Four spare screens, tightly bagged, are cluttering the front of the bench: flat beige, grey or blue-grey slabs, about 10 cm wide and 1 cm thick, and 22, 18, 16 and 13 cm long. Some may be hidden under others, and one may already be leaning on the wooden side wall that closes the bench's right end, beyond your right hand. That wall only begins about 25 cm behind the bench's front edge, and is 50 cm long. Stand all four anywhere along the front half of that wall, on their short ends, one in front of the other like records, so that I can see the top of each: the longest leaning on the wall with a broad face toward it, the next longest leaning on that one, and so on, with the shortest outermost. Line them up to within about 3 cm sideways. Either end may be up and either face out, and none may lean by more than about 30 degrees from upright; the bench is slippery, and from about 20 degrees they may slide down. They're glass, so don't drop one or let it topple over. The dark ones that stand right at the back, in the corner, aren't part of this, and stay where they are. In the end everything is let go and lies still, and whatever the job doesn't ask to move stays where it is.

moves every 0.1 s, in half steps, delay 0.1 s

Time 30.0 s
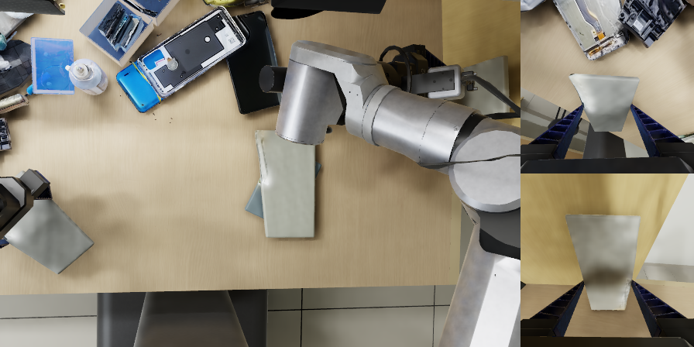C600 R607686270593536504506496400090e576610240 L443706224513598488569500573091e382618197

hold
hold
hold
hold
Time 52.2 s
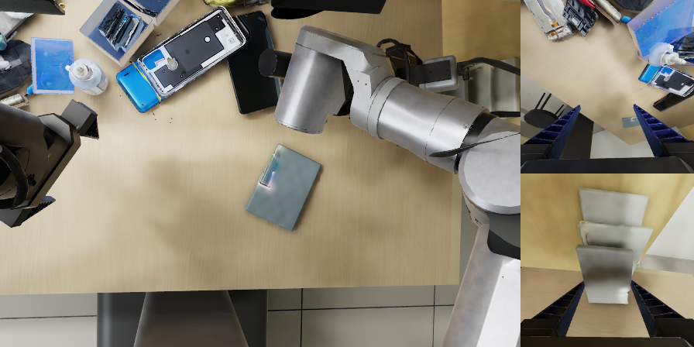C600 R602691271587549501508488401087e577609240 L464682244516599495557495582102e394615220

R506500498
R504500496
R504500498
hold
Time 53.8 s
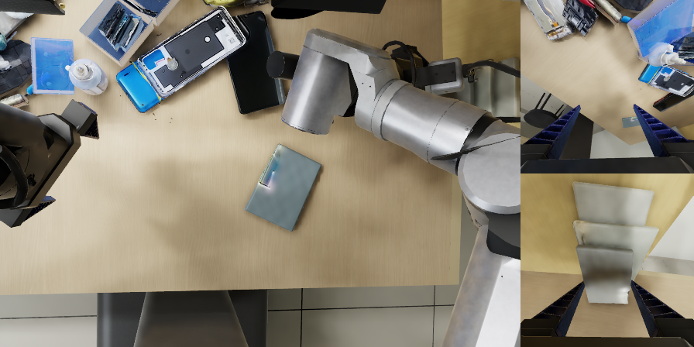C600 R606693271588548501507489401087e578611239 L465682244516599495557495582102e394615220

R498506498
R498504500
R496504502
R496506502
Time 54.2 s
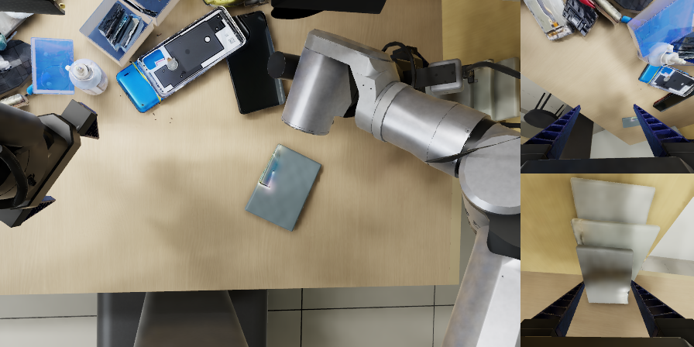C600 R606694271588547501507489401087e579612238 L465682244516599495557495582102e394615220

R496508500
R500500500
hold
hold
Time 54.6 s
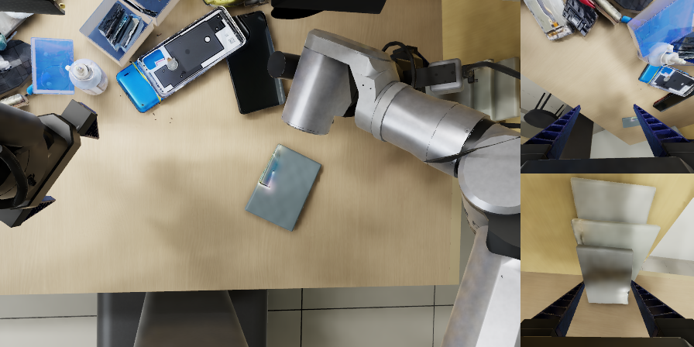C600 R606694271588547501507489401087e579612238 L465682244516599495557495582102e394615220

hold
hold
R498500500500500500517
R498500500500500498517
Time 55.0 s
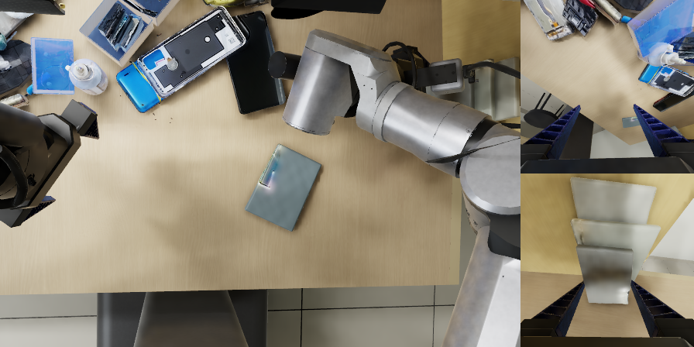C600 R606694271588548501507489401088e579612238 L465682244516599495557495582102e394615220

R500500500500500498514
hold
hold
hold
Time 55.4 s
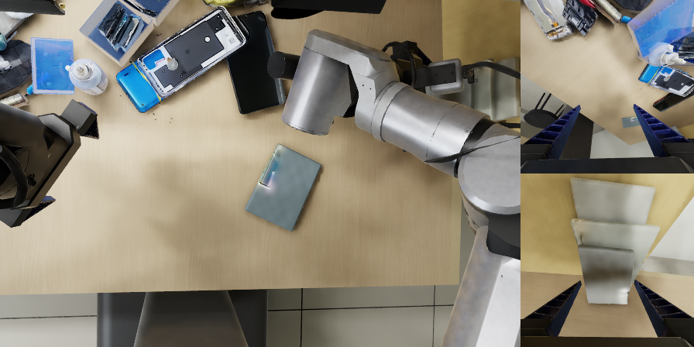C600 R606694271588547501507489401102e578612239 L465682244516599495557495582102e394615220

hold
R476498498500500502500
R454494494498498504500
R429500483491486517500
R418504472484478529500
R417510460479472539500
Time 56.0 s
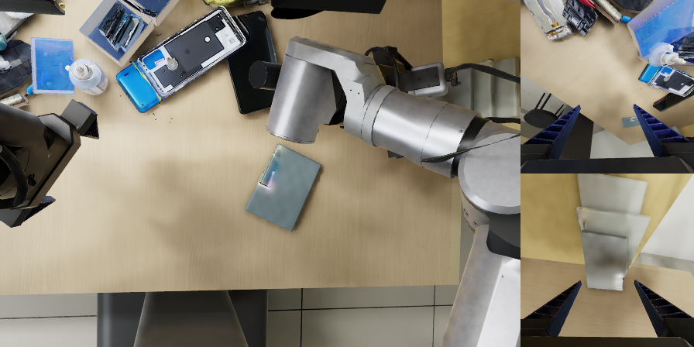C600 R594694267583556504516484403102e580609238 L465682244516599495557495582102e394615220

R419514456477468544500
R423516452474466546500
R421514452476466546500
R421514452476468546500
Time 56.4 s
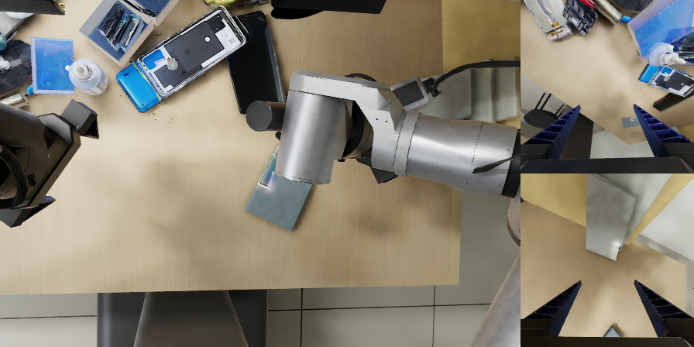C600 R580697259562578508541477412102e588603236 L465682244516599495557495582102e394615220

R424516450475468544500
R426516448477468544500
R424514448477468544500
R426514448475468544500
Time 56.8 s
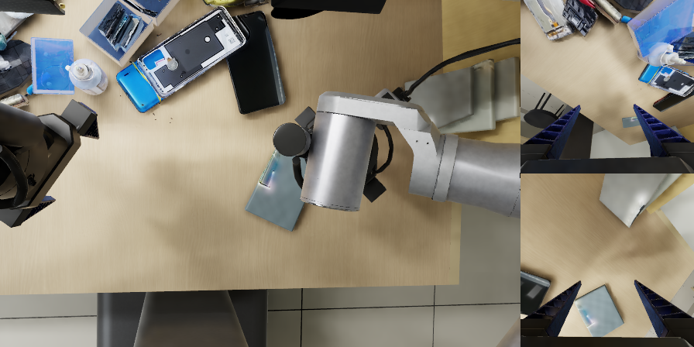C600 R564701248532595504568480429102e597600231 L465682244516599495557495582102e394615220

R426514450475470544500
R437514457479474539500
R446514466483478533500
R462516475488486525500
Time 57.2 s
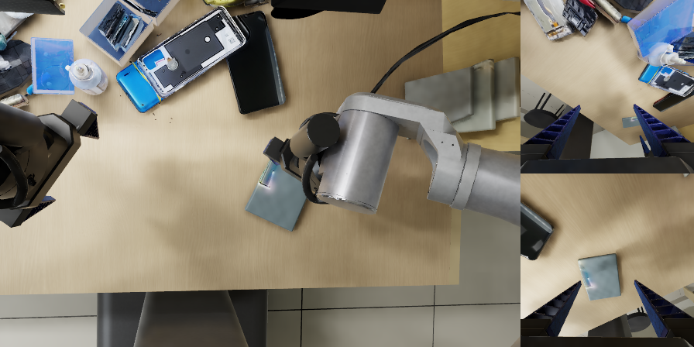C600 R548704237500599489587494451102e601602227 L465682244516599495557495582102e394615220

R473518482491490517500
R487516491493494510500
R490514495
R496506500
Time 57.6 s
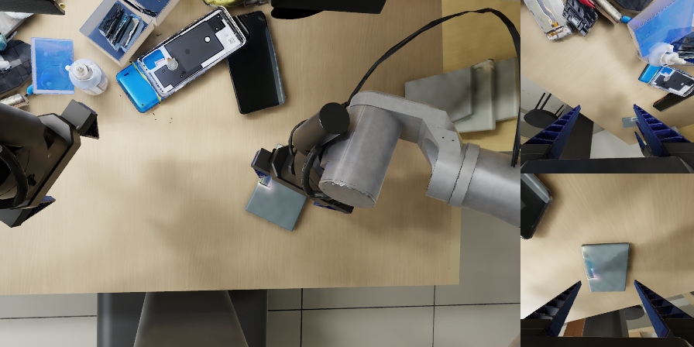C600 R545708235493599485589499455102e602604226 L465682244516599495557495582102e394615220

hold
hold
hold
R498506500502498500500
R498512500
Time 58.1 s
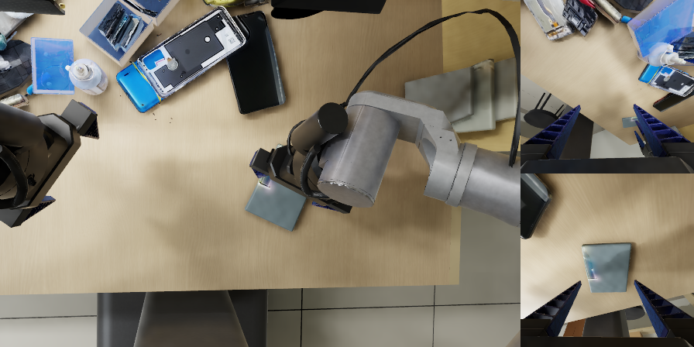C600 R545708235493599485590500456102e602605226 L465682244516599495557495582102e394615220

R498516496
R500516498
R500512498
R500512500
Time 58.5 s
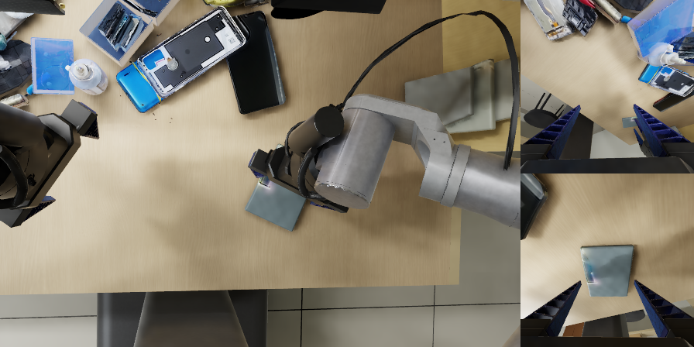C600 R544711234493599485590500456102e601607226 L465682244516599495557495582102e394615220

R500514500
R500512500
R500508498
R498508500
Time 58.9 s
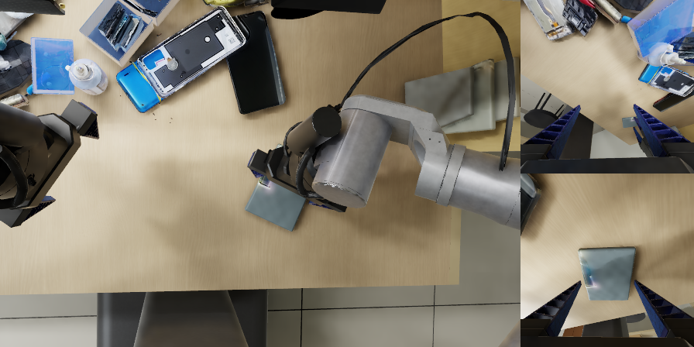C600 R544713235493599485590500456102e601608226 L465682244516599495557495582102e394615220

R498504500500500500460
R500502500502500500460
R500500500502500500471
R500500498500500502471
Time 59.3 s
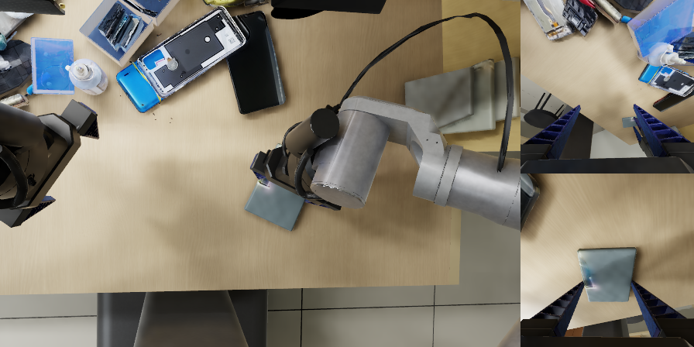C600 R544714235493599486590500456089e600608226 L465682244516599495557495582102e394615220

R500500500500500502471
hold
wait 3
R504482502500502496490
R508464505502502494490
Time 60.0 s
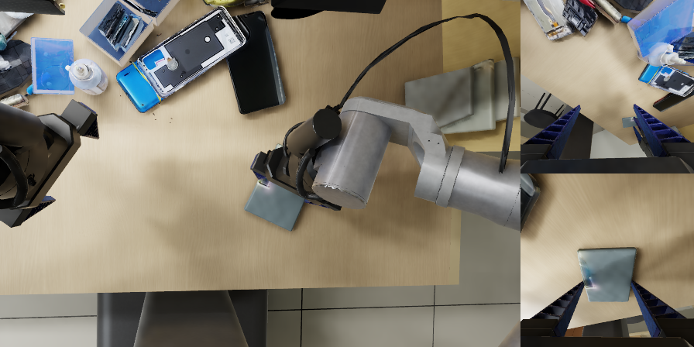C600 R545713234493599485589499455089e601607226 L465682244516599495557495582102e394615220

R522458522513510485490
R538464533520520473490
R549472538523524466490
R553478542525526462490
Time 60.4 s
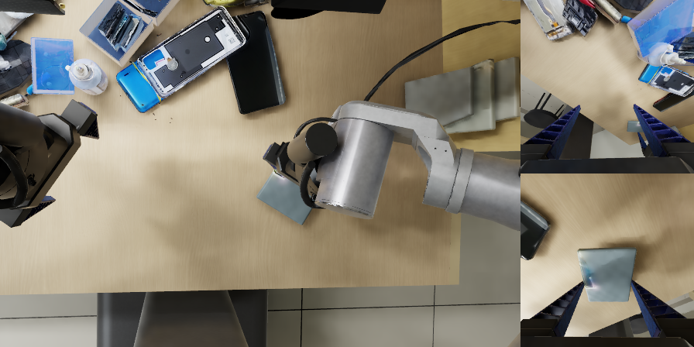C600 R553706240510599498581490442089e600603228 L465682244516599495557495582102e394615220

R553480542527528460490
R553480542527528460490
R553482542525526460490
R555482544525528460490e458524525
